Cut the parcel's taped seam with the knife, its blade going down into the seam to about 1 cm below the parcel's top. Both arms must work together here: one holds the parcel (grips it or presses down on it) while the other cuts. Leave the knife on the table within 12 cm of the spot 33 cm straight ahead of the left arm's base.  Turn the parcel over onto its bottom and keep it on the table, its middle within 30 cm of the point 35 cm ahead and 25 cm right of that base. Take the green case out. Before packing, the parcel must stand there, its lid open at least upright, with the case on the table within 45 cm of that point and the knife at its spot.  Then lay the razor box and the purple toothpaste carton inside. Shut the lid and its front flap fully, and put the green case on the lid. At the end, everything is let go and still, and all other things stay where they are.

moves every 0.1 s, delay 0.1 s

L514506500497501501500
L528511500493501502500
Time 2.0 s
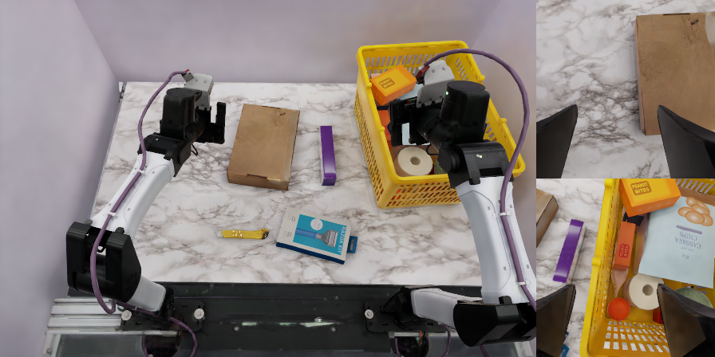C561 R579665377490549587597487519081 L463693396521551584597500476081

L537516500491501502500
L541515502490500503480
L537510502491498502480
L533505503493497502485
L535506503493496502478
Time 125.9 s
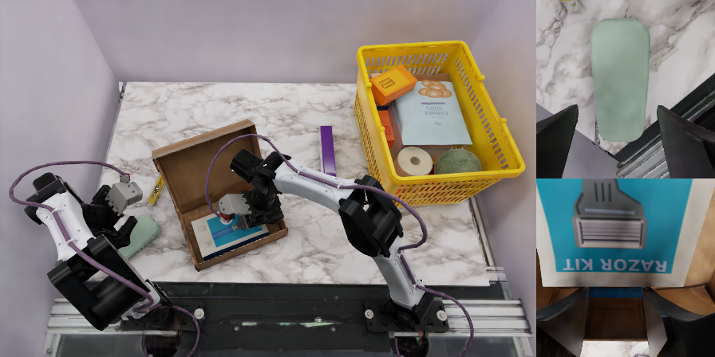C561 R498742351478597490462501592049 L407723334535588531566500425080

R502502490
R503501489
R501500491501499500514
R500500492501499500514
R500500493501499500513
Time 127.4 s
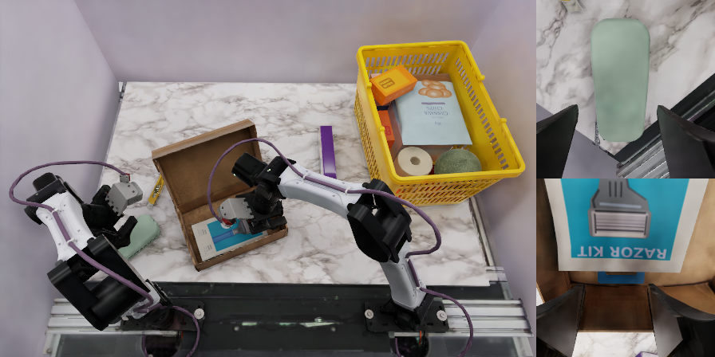C561 R498737348475596491460498592061 L407723334535588531566500425080

R514455497500509499500
R525453493501516500500
R533458496501523501500
R537465503502527501500
R536480515501530501500
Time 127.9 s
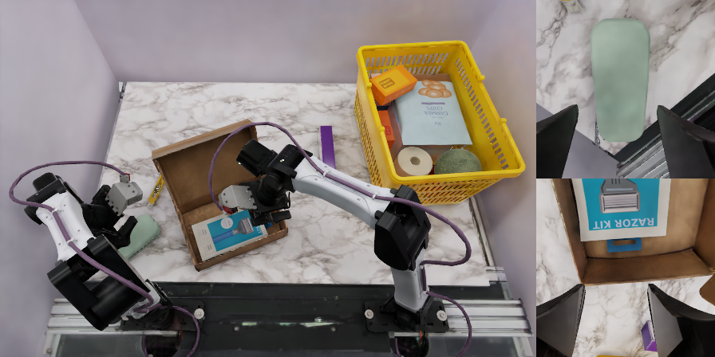C561 R501719346469595497471494595061 L407723334535588531566500425080

R535494523501531500500
R532500530501532500500
R528499533503531502500
R524497536504531503500
R524496537505531504500
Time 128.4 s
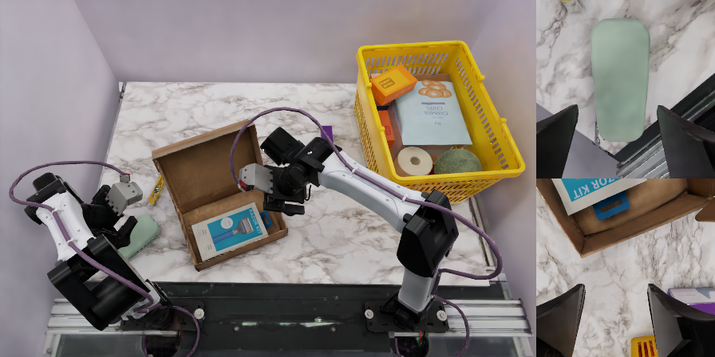C561 R513715350467594507505494600061 L407723334535588531566500425080

R524497539505531505500
R524499540505531505500
R524500540505531505500
R523499542505531504500
R522500542505531504500
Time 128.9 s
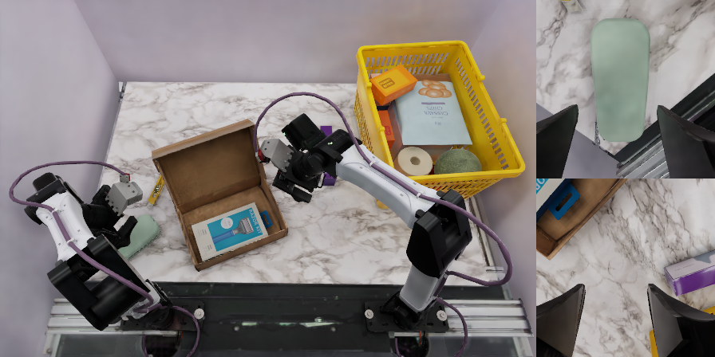C561 R521714361466592521538493592061 L407723334535588531566500425080

R523500543505531504500
R523501543506531504500
R524503544505532504500
R524505544505532503500
R524507544504532503500
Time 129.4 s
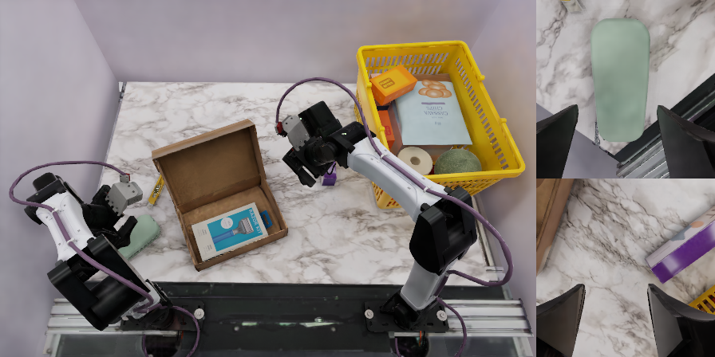C561 R528713372469588535567494574061 L407723334535588531566500425080

R524509546504532503500
R523511547504532503500
R523510549505532503500
R523506551506533503500
R523505552507533503500
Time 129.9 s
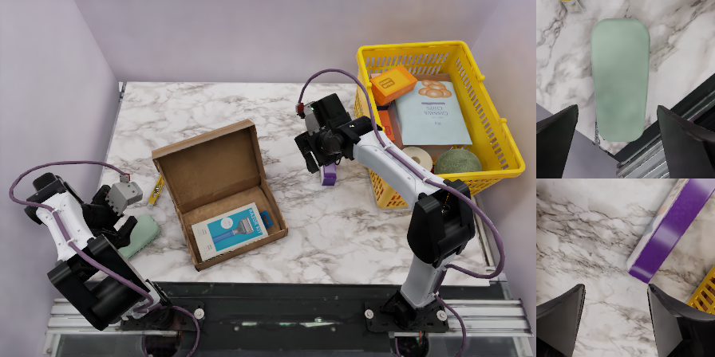C561 R535716382479587544588497547061 L407723334535588531566500425080

R523506552508533503500
R524511549507532503500
R523513545507530502500
R520511539506524501500
R517510535506520500500
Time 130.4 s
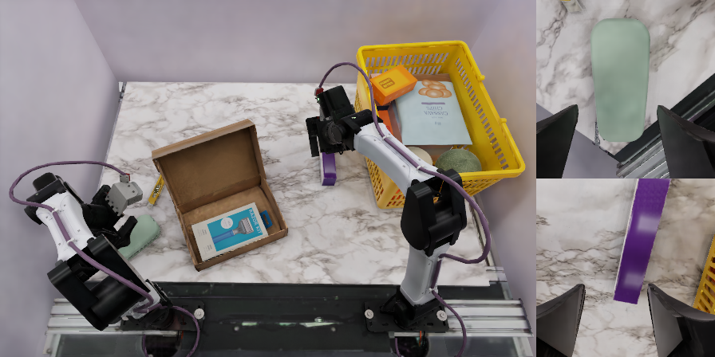C561 R541719393490585552599501517061 L407723334535588531566500425080

R516509532506517500500
R515509530506515499500
R514508526505513499500
R513509523504510498500
R511510520504508497500
